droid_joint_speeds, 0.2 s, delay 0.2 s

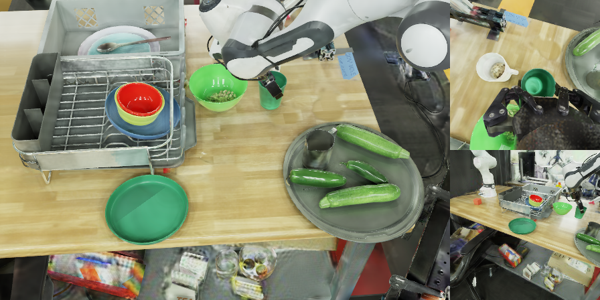R joints -11 57 2 -70 -28 110 -48, 659 -213 73, -31 -40 -86, -78 62 -1, 76. Camera 285 673 941, 33 -56 -76, -86 -51 0

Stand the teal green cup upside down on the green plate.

[0.00, -0.01, 0.00, -0.01, 0.00, 0.00, 0.00, 0.59]
